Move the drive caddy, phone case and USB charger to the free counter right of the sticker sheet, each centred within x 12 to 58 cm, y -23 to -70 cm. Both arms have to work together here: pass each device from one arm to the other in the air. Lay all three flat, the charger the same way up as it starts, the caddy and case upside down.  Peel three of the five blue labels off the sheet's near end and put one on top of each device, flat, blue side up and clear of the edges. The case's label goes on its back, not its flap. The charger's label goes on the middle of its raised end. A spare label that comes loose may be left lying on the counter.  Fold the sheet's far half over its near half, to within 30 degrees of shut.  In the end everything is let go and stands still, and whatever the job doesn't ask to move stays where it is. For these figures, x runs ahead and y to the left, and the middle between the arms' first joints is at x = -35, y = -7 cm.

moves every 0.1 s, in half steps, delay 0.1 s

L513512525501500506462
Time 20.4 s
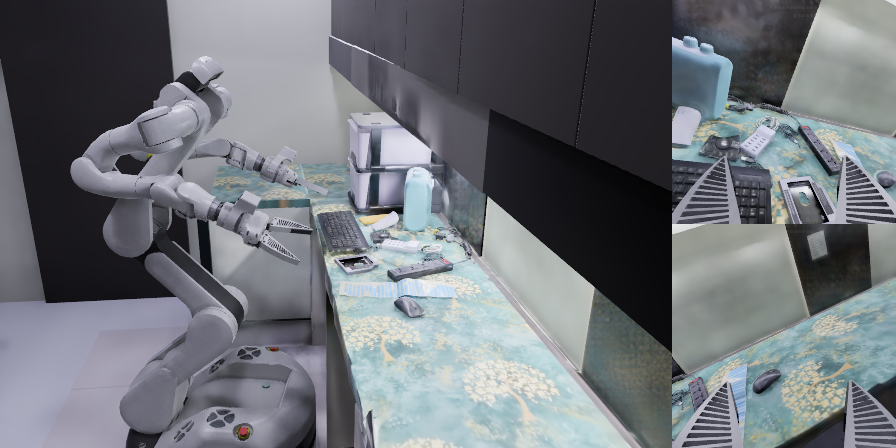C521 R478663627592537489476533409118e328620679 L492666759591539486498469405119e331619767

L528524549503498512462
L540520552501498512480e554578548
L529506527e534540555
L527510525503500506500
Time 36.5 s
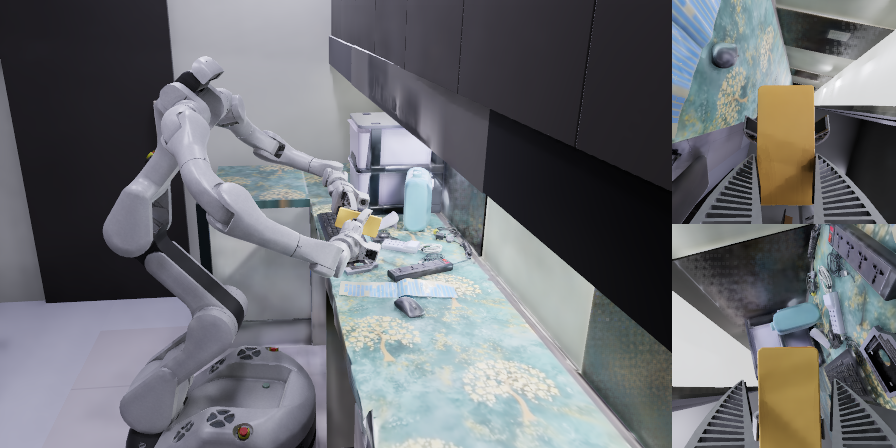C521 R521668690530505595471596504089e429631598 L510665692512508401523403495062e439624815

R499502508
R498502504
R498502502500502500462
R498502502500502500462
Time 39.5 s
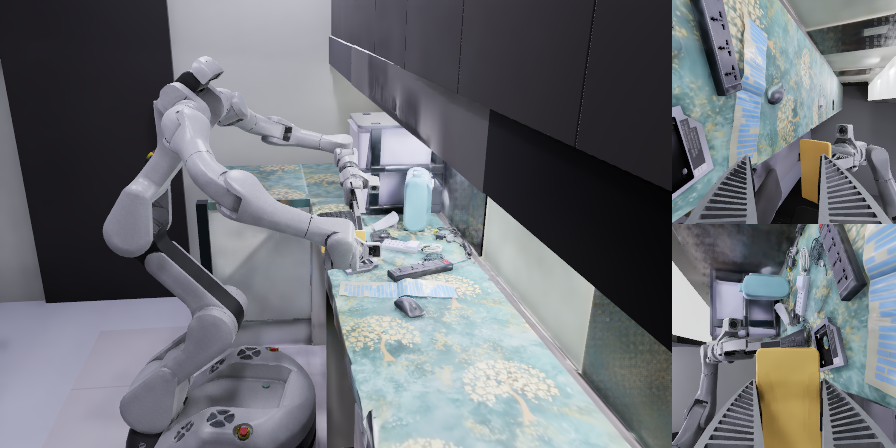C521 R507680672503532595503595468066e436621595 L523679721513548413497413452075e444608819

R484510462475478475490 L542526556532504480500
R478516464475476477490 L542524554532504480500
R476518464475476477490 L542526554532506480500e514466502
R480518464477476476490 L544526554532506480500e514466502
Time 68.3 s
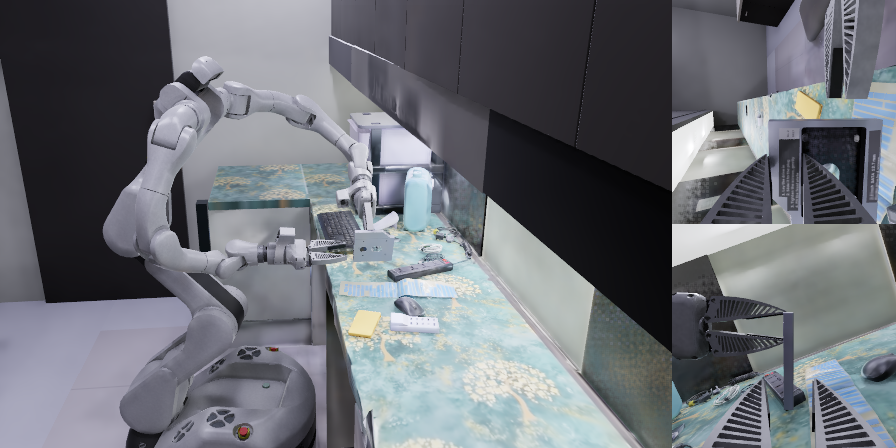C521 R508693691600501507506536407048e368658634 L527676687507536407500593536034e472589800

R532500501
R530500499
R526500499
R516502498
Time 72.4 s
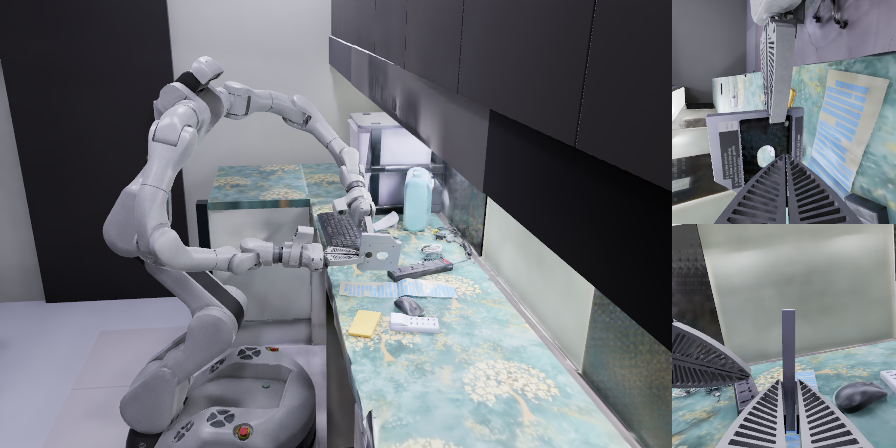C521 R520691672599510507505513401013e372654618 L531692687521550416489586549000e469592803

R501492454477498509490e486478461 L507560473513484505500e501532492
R496494460477496509490 L501566474513484505500
R497494454473496509490 L503564474511486505500
R501490439467498510490 L507564471511486505500
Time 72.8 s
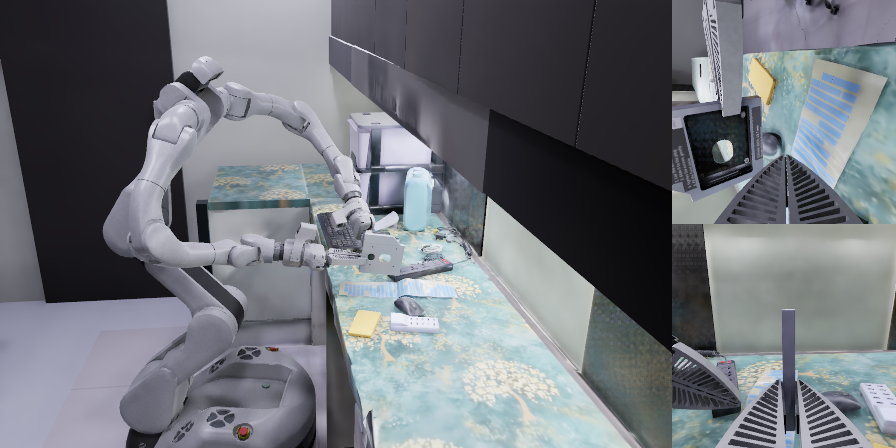C521 R521689664598516506507497400013e372650610 L532703684528557423482582554000e470597801

R501492456477498509490 L502548478508490503500
R501492456475498509490e499474468 L502546482506492501500
R504488441467498510490e502468462 L502556484508492503500
R496498464479498508490 L499540490506494503500
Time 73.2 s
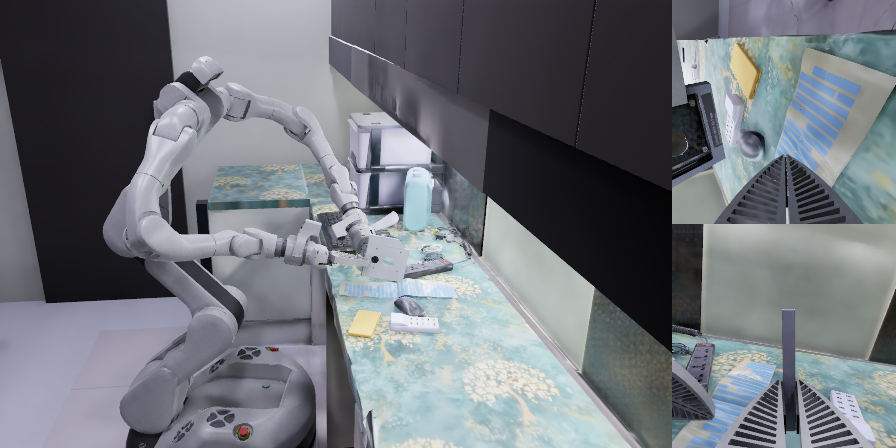C521 R523686651597524502508476403013e374643601 L534714680532562429478578558000e472602796

R498498462479498508490 L497524494e497522492
R504494441469498511490 L500526498
R502492460477498507490 L494524501
R506494459477496507490e504480481 L496508496
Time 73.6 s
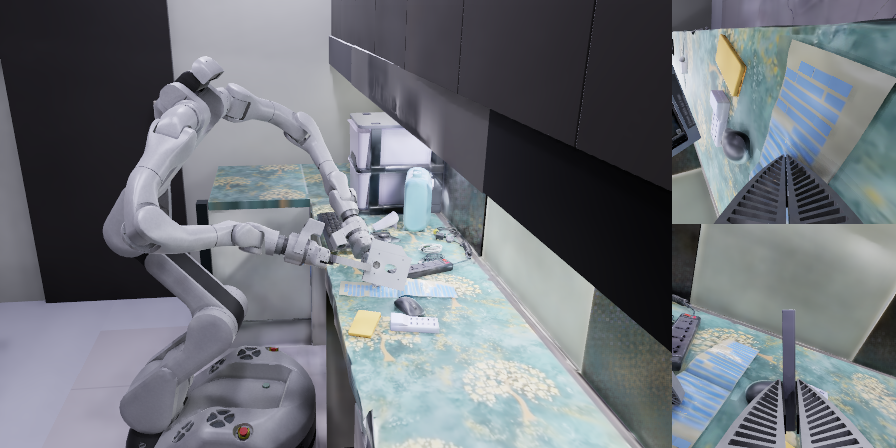C521 R523686643596529499511463408013e376638595 L534718680533563430476578558000e473605794

R510496441469496509490e510476477
R503510433463498512490
R503516433463498512490
R506502459479498506490
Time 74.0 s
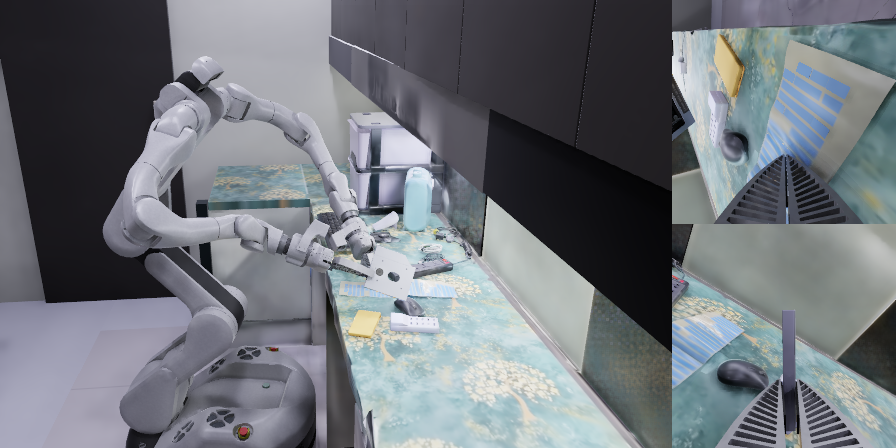C521 R524688629593536493516443419013e379634591 L534718680533563430476578558000e473605793

R510502459478498504490
R510516445469496509490
R509510455477498507490
R509508455476498505490e506502499
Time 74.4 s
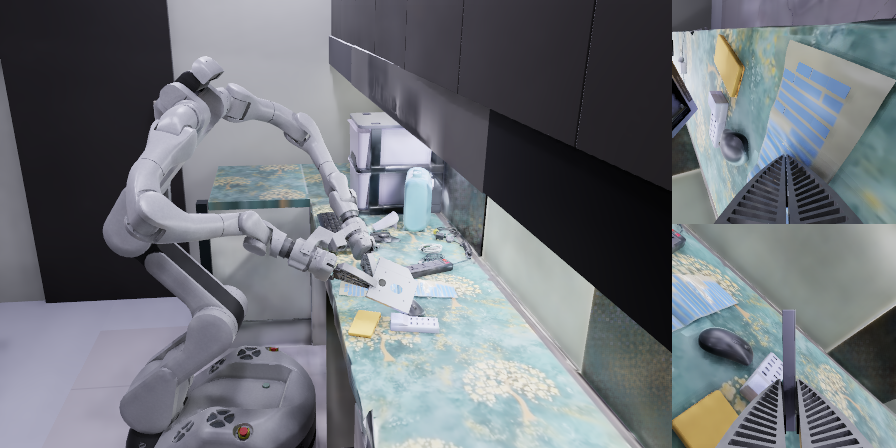C521 R526689620591540489521432429013e382631588 L534718679533563430476578558000e473605793

R510518443469498507490e508504501
R505516453477500507490
R509512455477498507490
R512516440469496507490
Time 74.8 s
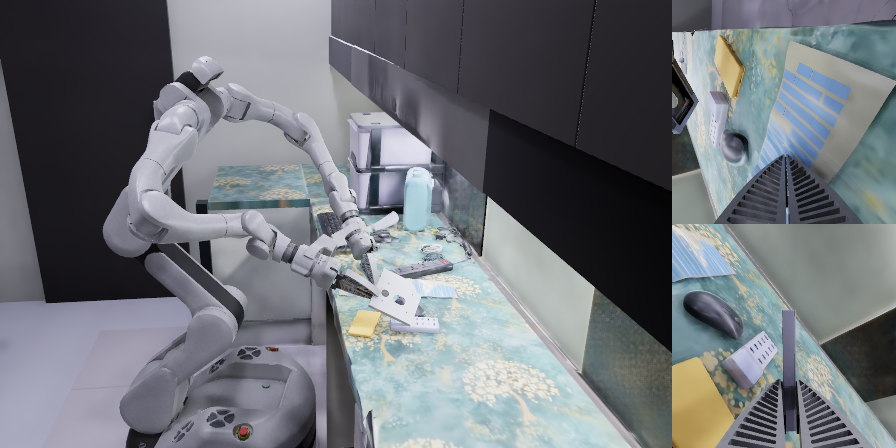C521 R527694610589543482527421445013e384631587 L534718679533563429476578558000e473606793

R511508453476498505490
R513506452476500505490e509508505
R512516440469498507490e513510505
R505514455479500506490
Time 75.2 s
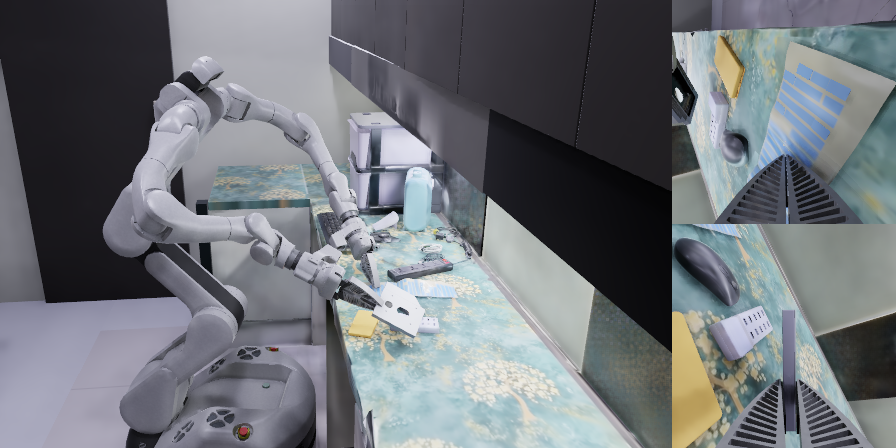C521 R528697600587543476532414460013e387631587 L533718679533563429476578558000e473606793

R510510459481500506490
R509516457477498507490
R512508462480498502490
R513504470484498502490
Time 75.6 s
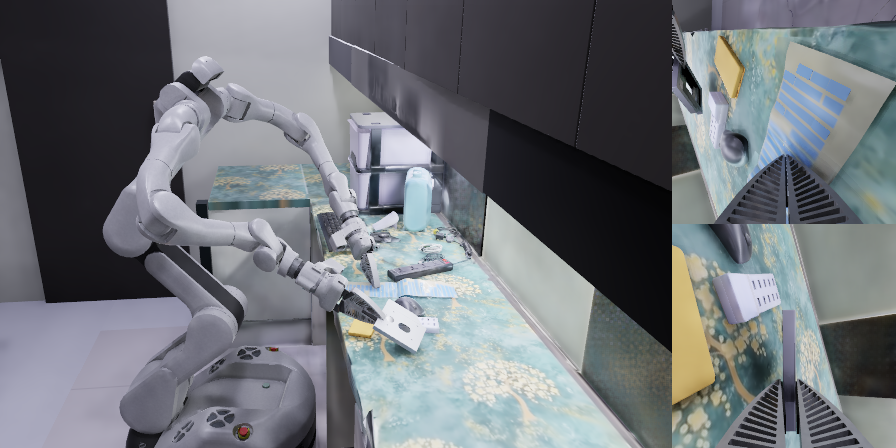C521 R530700592585543470536411472013e389631587 L533718679533563429476578558000e473606793

R507510475486500504490
R507508475488500501490e501514510
R508506481490498501490e499512508
R499510490494498503490
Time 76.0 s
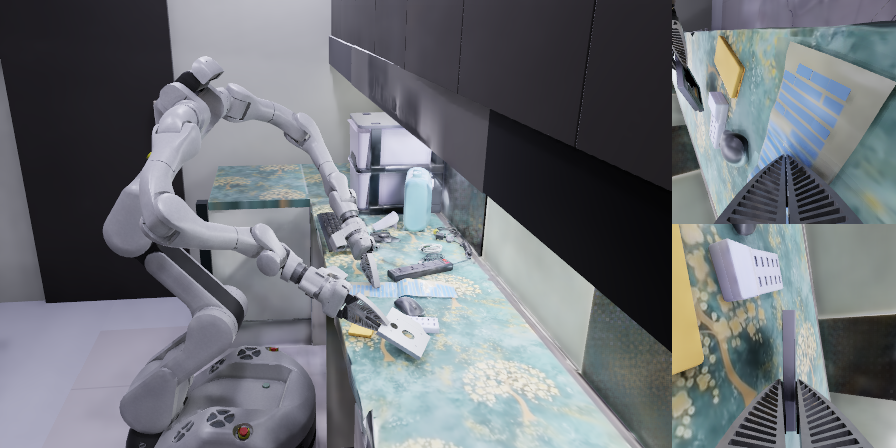C521 R531702587584543467538410480013e390633588 L533718679533563429476578558000e473606793

R498512500
R500512504
R502512504498498500490
R502508504
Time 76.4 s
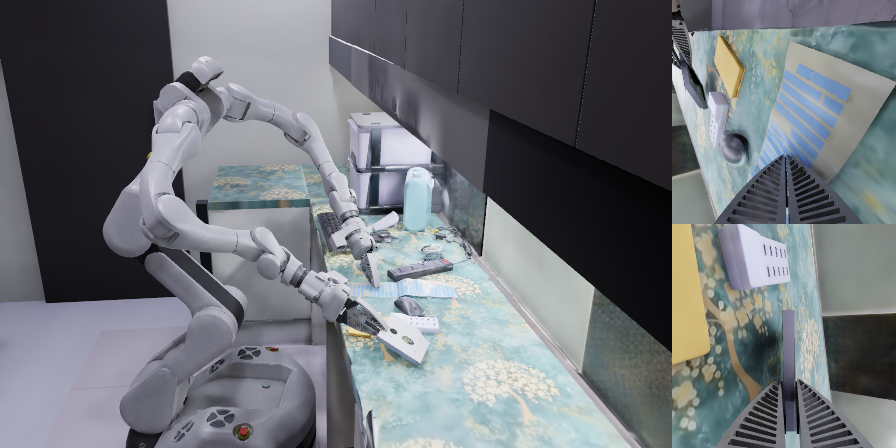C521 R530705586584543466539410481013e390634589 L533718679533563429476578558000e473606793

R504506504
R504508504498498498490
R503506506
R501504506
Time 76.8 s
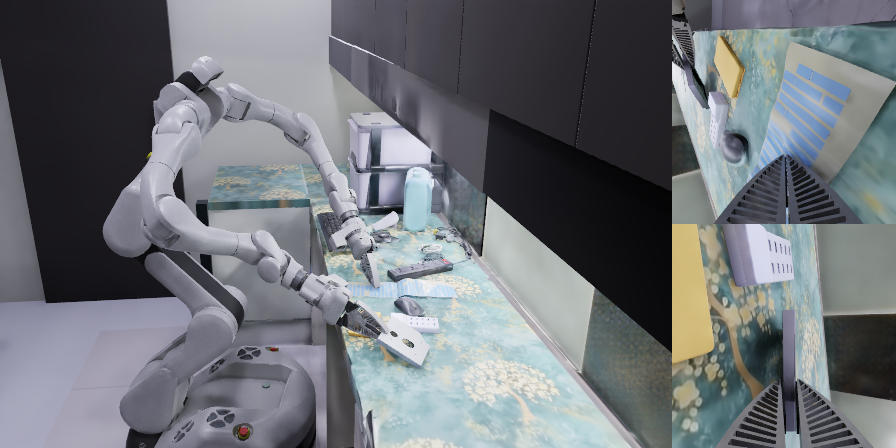C521 R531706585584542466538409482013e390634589 L533718679533563429476578558000e473606793

R501502506
R501502506
R501502506
R501502506
R501502506
R500502504
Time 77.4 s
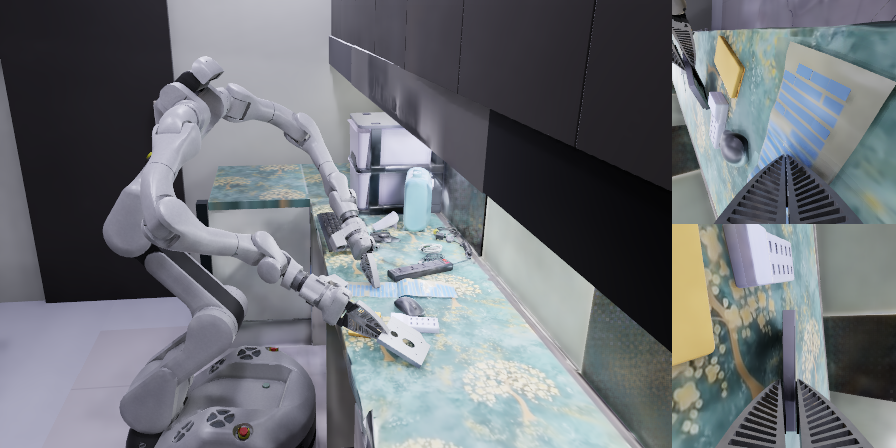C521 R531706586584542466538409482013e390635590 L533718679533563429476578558000e473606793

hold
hold
hold
R500500502500500500538 L500502502
R500500500500500500538 L500504502
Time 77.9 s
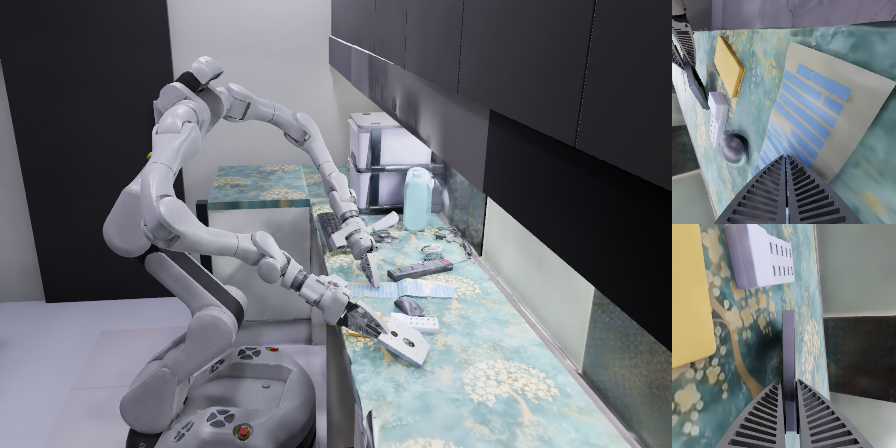C521 R531707586584543467539410482020e390635590 L533718679533563429476578558000e473606793

R494510501500500500530
R488520503500500500507
R475522509
R465516512
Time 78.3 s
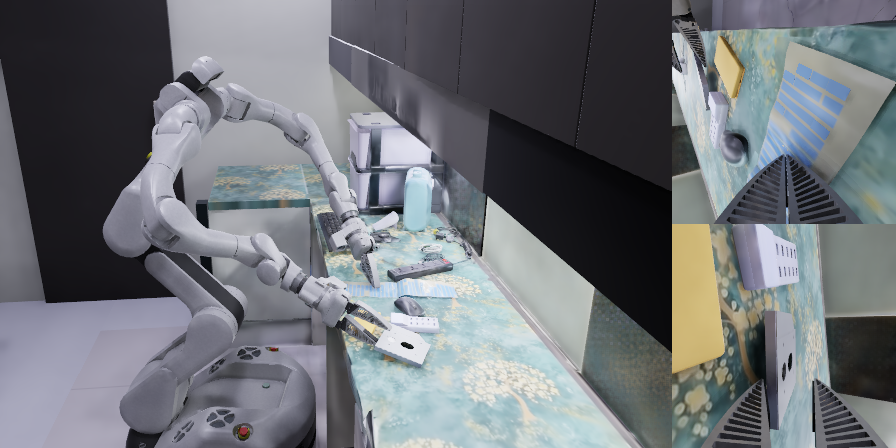C521 R529709587584542467538409482049e389635590 L533718679532563429476578558000e473606793

R461502514
R461490508
R463484514498500504500
R466482520499498506500
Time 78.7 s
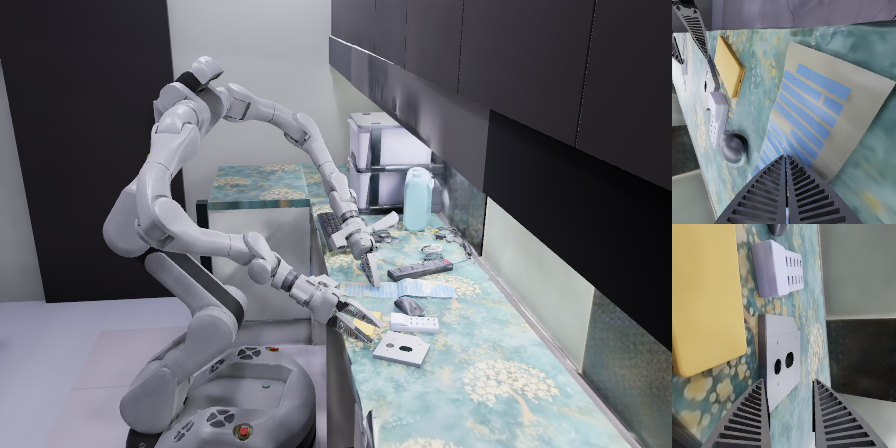C521 R523707591584543468539410482049e386633589 L533718679532563429476578558000e473606793

R477478529499492512466
R482480534500490516466
R497478545500486518484e510468481
R506478554500482520500e518472482
